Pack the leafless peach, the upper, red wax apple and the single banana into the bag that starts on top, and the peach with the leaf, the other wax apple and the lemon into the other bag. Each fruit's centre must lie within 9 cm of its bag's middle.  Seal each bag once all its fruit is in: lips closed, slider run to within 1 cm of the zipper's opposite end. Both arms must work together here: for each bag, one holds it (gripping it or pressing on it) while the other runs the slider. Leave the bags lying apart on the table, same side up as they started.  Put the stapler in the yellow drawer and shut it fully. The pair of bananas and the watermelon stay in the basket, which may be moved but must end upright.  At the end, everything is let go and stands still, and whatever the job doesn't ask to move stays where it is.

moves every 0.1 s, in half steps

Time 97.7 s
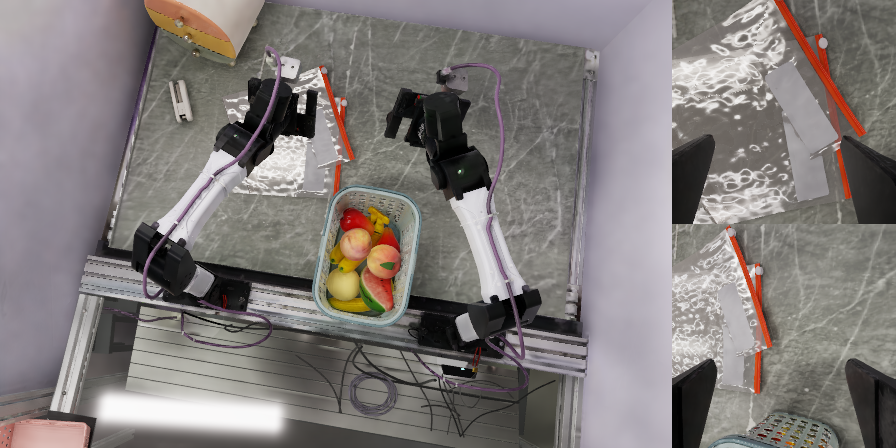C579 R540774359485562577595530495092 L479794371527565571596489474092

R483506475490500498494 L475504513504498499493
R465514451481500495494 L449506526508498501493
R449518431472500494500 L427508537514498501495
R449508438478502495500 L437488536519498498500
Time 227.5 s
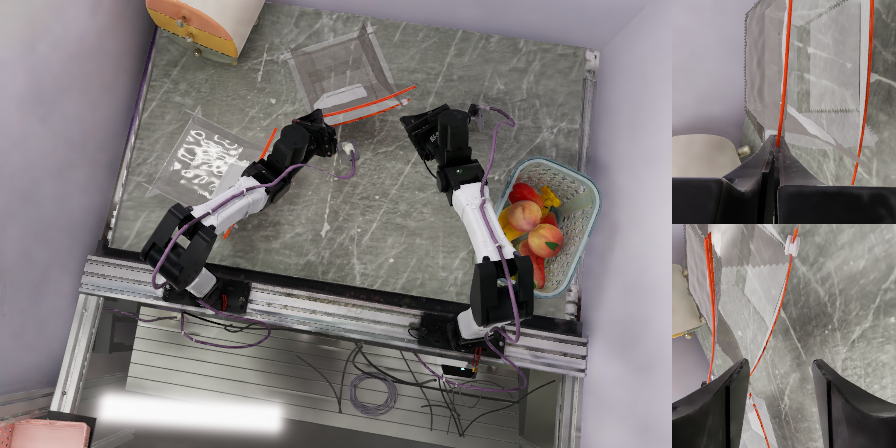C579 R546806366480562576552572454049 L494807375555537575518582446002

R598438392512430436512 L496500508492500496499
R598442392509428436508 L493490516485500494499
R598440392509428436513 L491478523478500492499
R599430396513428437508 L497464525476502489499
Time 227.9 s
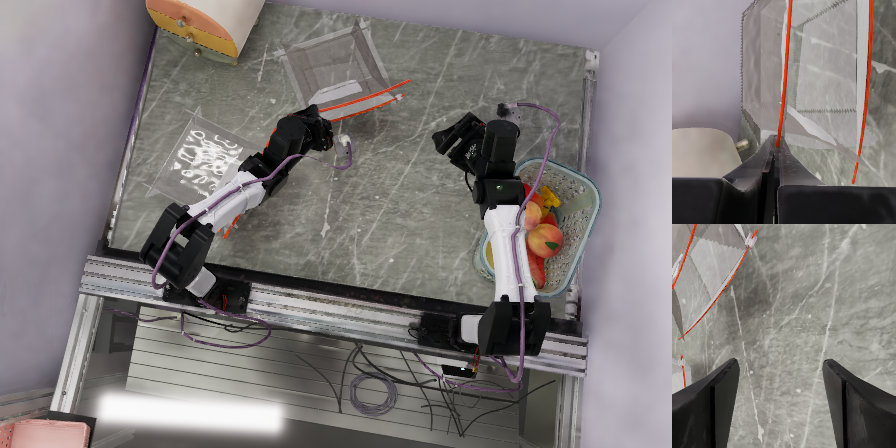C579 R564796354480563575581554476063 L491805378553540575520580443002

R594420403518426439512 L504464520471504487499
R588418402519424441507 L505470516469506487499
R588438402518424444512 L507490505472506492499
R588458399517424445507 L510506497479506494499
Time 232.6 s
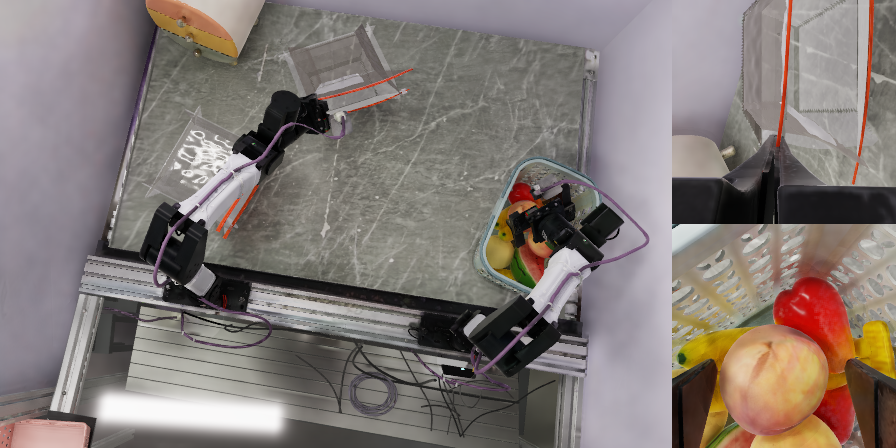C579 R609818321467562571587491548092 L492800381558546567523570432002

R498526488496504501500
R500522487494504502500
R497522487494504502500
R497522487494504502500
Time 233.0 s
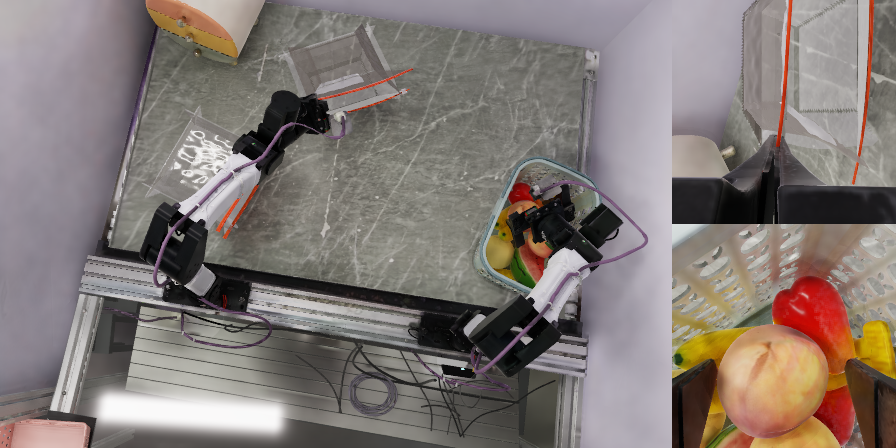C579 R609819321467562571587491548092 L492800381558546567523570432002

R497520487494504502500
R501512492
R503504495
R503500497
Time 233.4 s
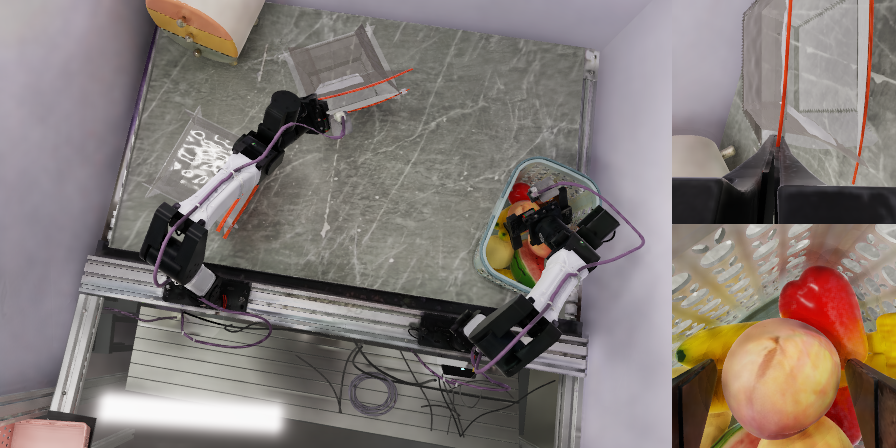C579 R609821320468563570588493547092 L492800381558546567523570432002

hold
R502500499500500500494
R502500499500500500494
R502500499500500500489
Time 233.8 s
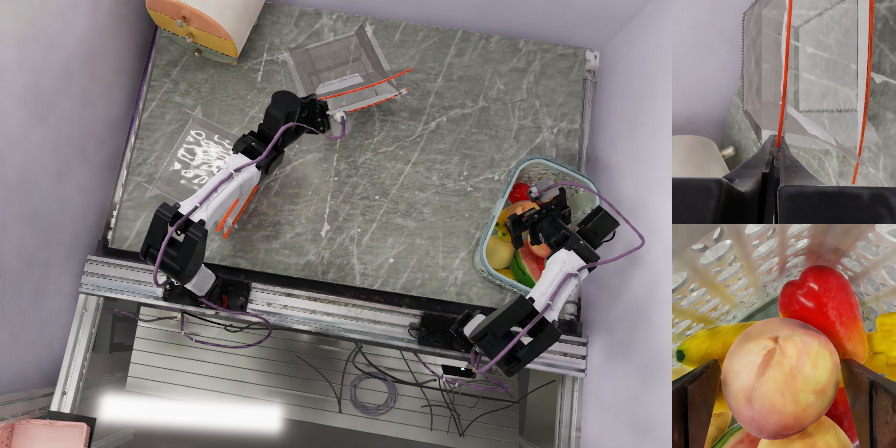C579 R609821320468563570588493547085 L492800381558546567523570432002

R500500500500500500489
R500500500500500500489
R500500500500500500489
R500500500501500502489
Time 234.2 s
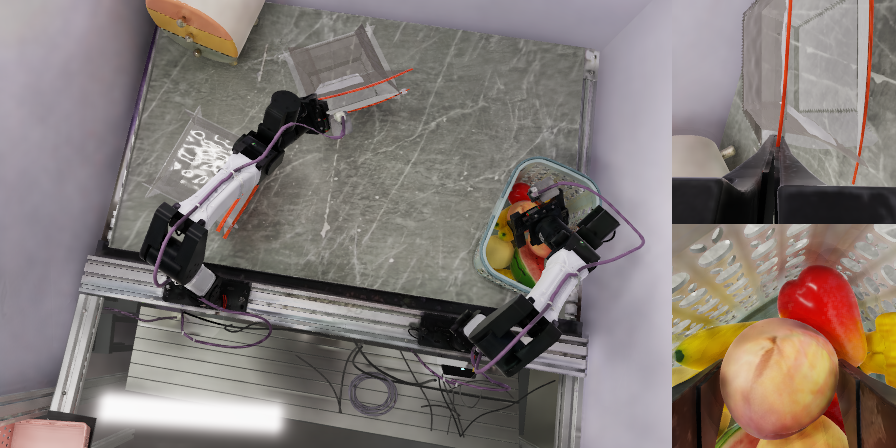C579 R609821320468563570588493547074 L492800381558546567523570432002

R499500498501500502489
R497500500501500502489
R497500500501498502489
R497500500500498500494
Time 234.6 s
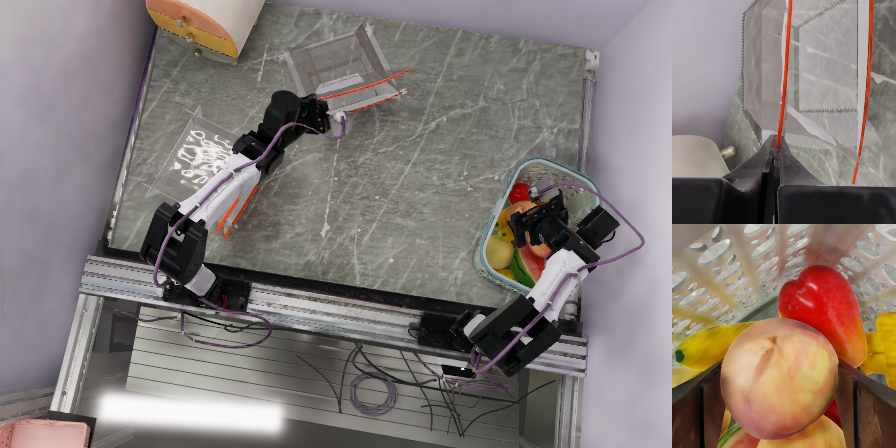C579 R609821320468563570588493547071 L492800381558546567523570432002

R497498500500498500494
R497500500500500500494
R497500500500500500504
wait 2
R500480500
R500460500
R498432501
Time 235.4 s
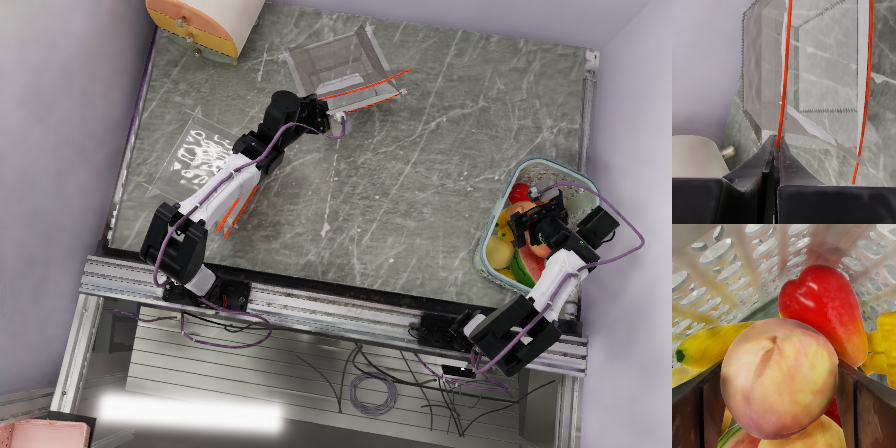C579 R608821319467564570588494547072 L492800381558546567523570432002

R501404504
R501374504
R501358504
R494352499
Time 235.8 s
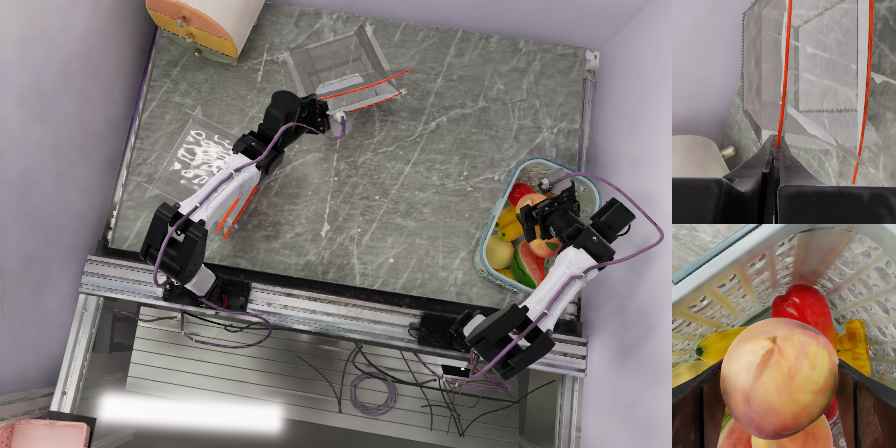C579 R610805321468563571588492547072 L492800381558546567523570432002

R489354496
R485364491
R482376491497500505500
R482392491494500508500
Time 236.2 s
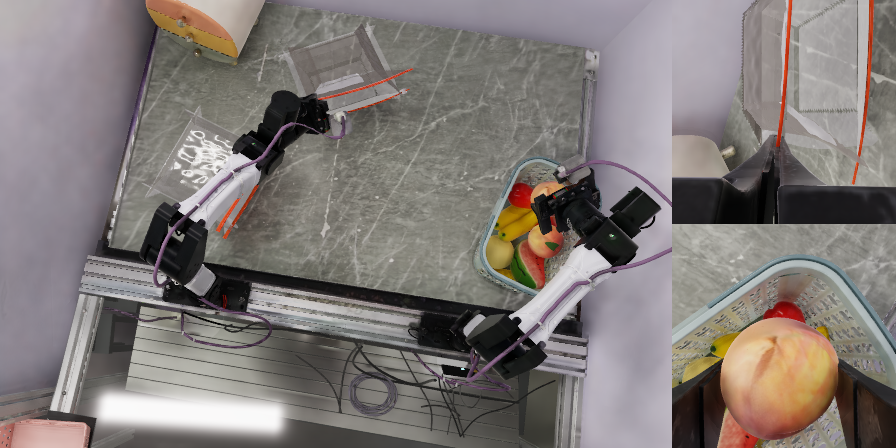C579 R610783321470562573588488546072 L492800381558546567523570432002

R485402491492500509500
R440430521499500514500
R393456549505502516500
R352478575511502520500
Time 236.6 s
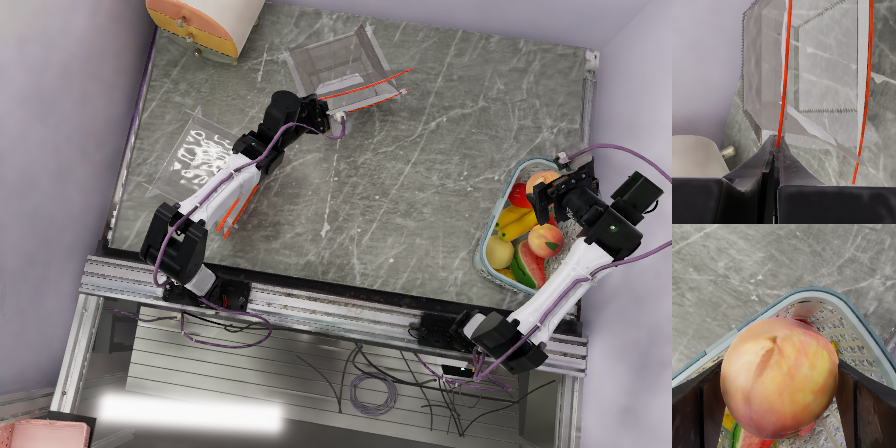C579 R600775325464561571587494549072 L492800381558546567523570432002

R350474589517506517500
R372468599524514514500
R385470612527520514500
R389488614527522514500
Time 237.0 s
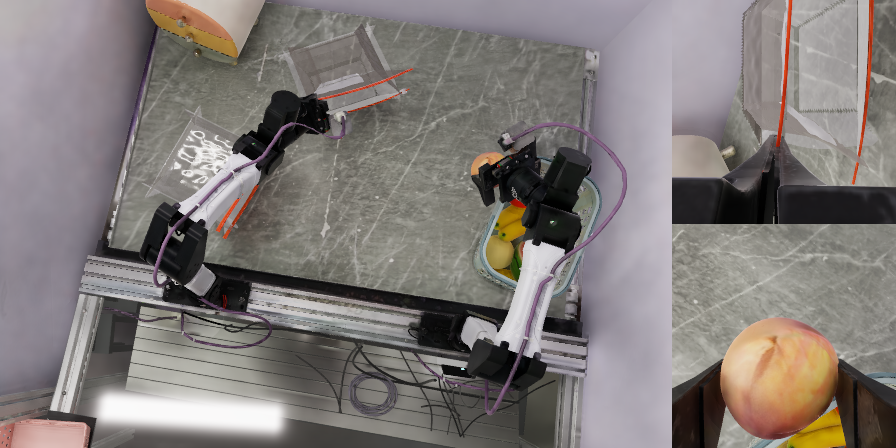C579 R575777335457556571585500552072 L492800381558546567523570432002

R392494614530524514500
R399508613533524512500
R402518614534524513500
R404534617537522514500
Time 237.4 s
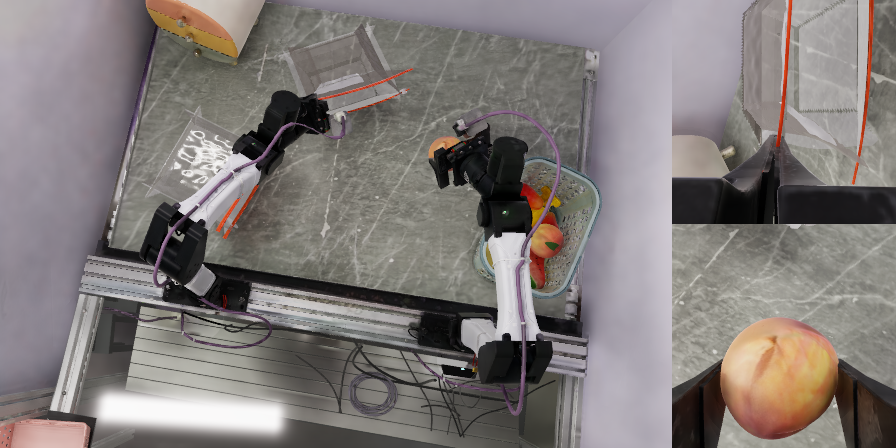C579 R556787347456550575587502549072 L492800381558546567523570432002

R403546618535520515500
R399550616537520517500
R396540616541518518500
R393532616544518519500
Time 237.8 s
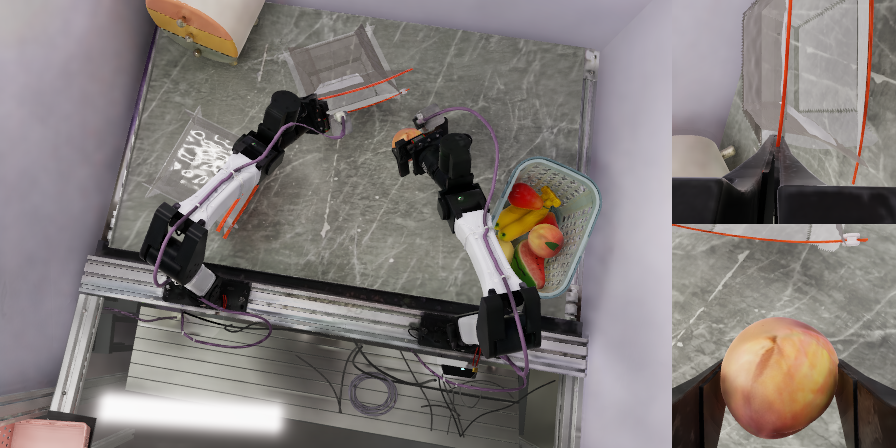C579 R539806358456546577588504547072 L492800381558546567523570432002

R392528614545518520500
R426494589541516518500
R459462564537514517500
R490430544533514515500
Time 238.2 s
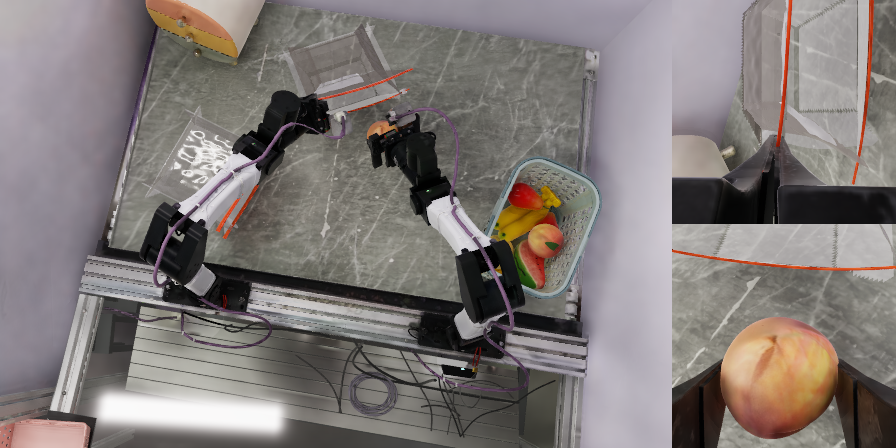C579 R528816367457539581589504545072 L492800381558546567523570432002

R496424537530512512500
R497440528523510509500
R498446523519508508500
R495452519518506506500
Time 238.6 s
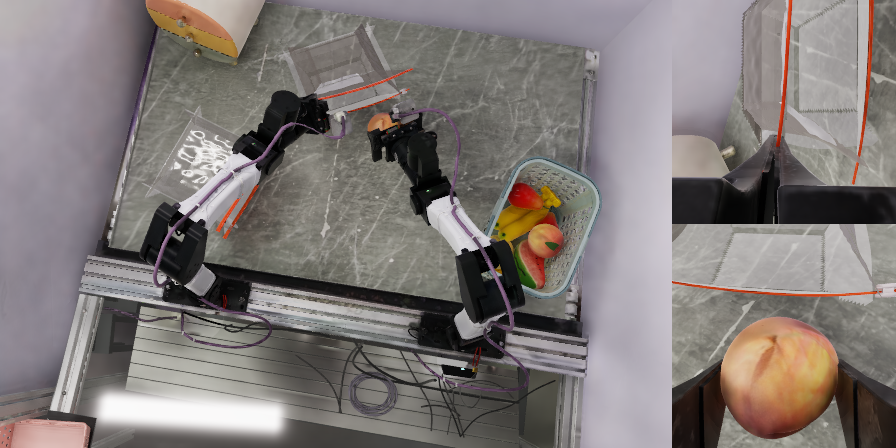C579 R529812369459532585591503542072 L492800381558546567523570432002

R493460514514504504500
R492468509511502504500
R491476505507500502500
R495482504
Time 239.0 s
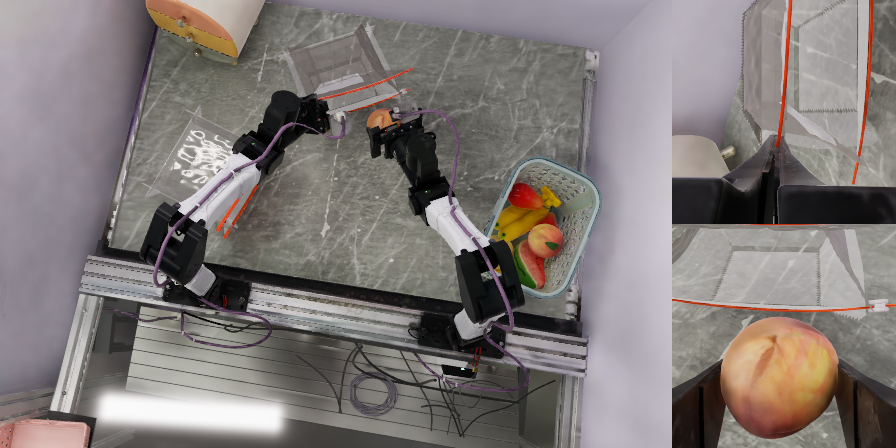C579 R528809371460528587591503541072 L492800381558546567523570432002

R497486503
R498486501
R498488501
R500492500
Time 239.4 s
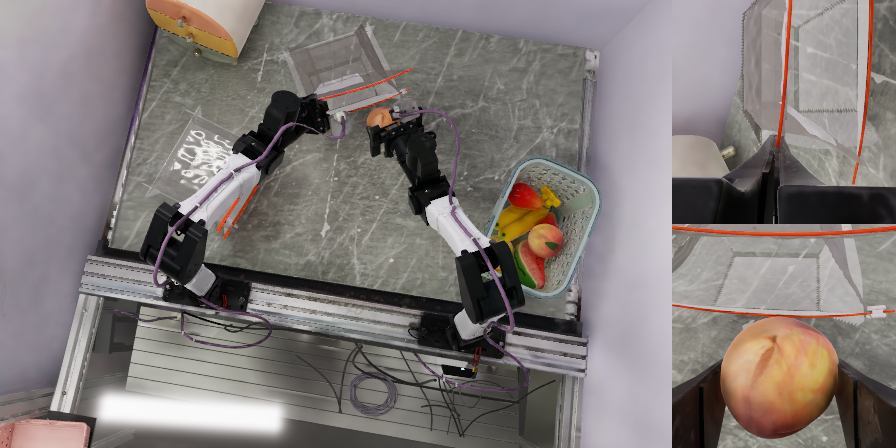C579 R528808371460527588591503541072 L492800381558546567523570432002

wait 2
R499506498
R499506498
R500506497
R500506497
R499506498
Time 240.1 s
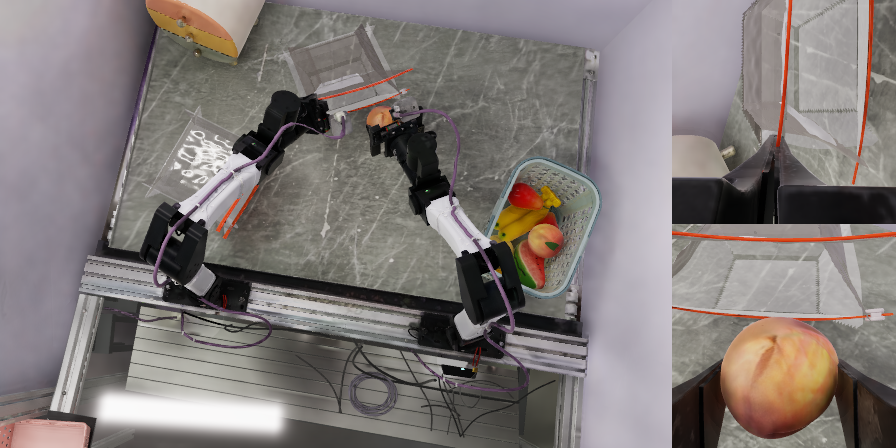C579 R528807371460526588591503541072 L492800381558546567523570432002

R499504498
R500504500
hold
hold
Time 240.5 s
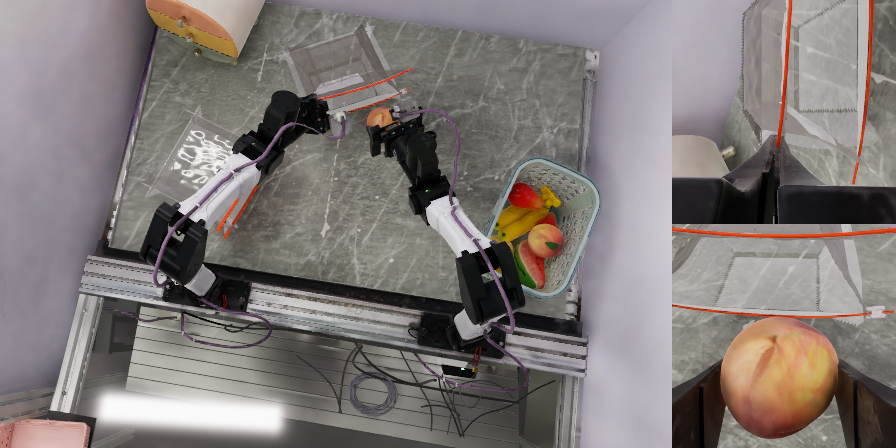C579 R528808371460527588591503541072 L492800381558546567523570432002

hold
R489506524
R480510548
R472520567
R469546572
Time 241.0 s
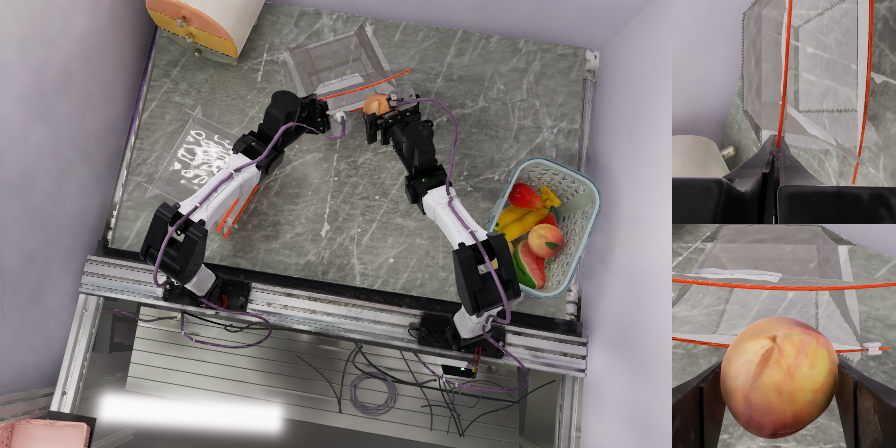C579 R525804379460523588591502541072 L492800381558546567523570432002

R472566561492500496500
R475568554492500496500
R479568543493500498500
R482566541
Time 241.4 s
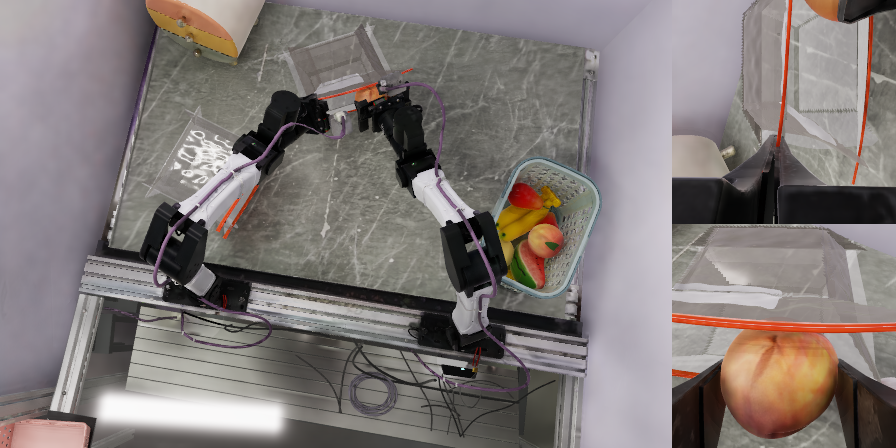C579 R521810387459525588591502542072 L492800381558546567523570432002

R482570535
R485566533
R488552523
R492554519
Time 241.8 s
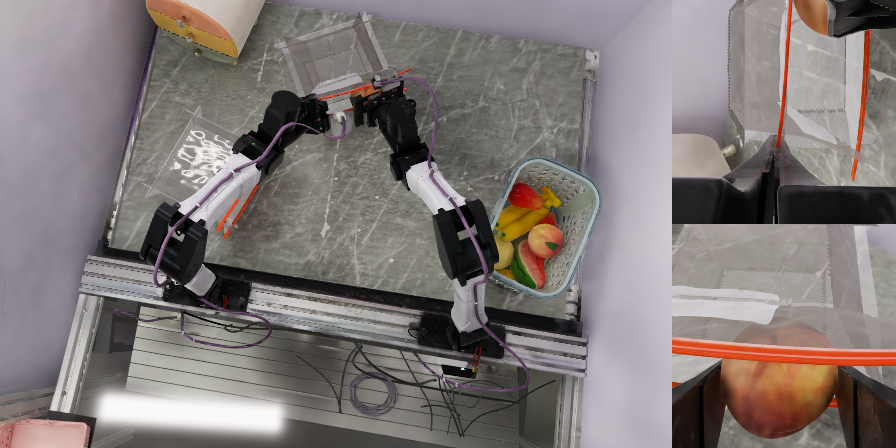C579 R519815392459525588591502542072 L491800381557547568523570432002

R494556515
R493556516
R495554509
R496554508495502497500
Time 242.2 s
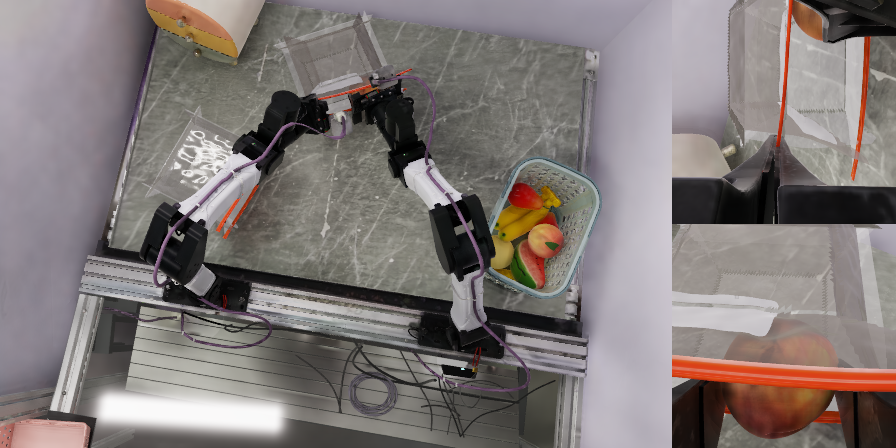C579 R518816394459524588591502542072 L491800381557547568523570432002

R496554508493502498500
R495558509493502498500
R496560511493502498500
R498558507493502498500
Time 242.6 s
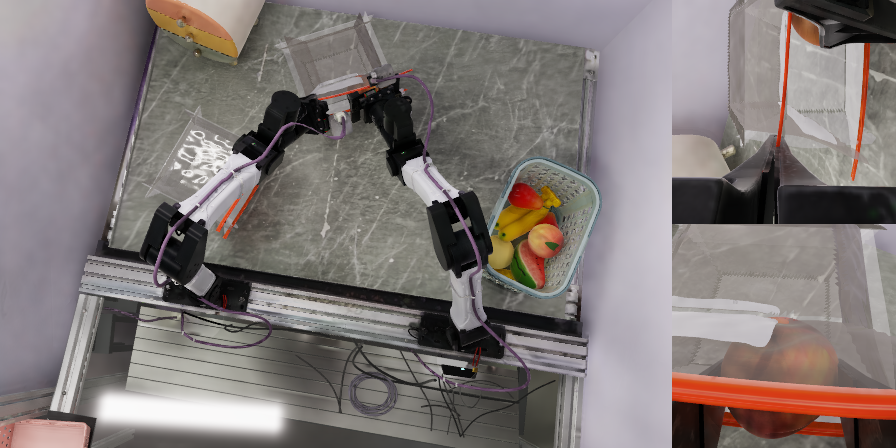C579 R517818395459524588591502542072 L492800381557547567523570432002

R500554503493502498500
R500550500493502498500
R502546499493502498500
R502544499493502498500
